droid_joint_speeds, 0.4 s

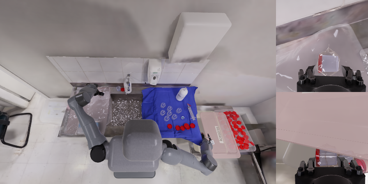R joints 79 -29 -150 50 126 -11 -2, 179 -825 140, 42 -36 -83, -89 -31 -32, 54. L joints 124 64 -30 -71 -133 20 14, 616 407 396, 35 -1 -94, -27 -96 -9, 68. Camera -20 -11 1637, 47 -2 -88, 0 -100 2

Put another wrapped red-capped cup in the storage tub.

[0.35, -0.16, 0.03, -0.31, -0.33, -0.19, -0.03, 0.42, 0.02, 0.00, -0.01, 0.02, 0.00, -0.01, 0.00, 0.24]
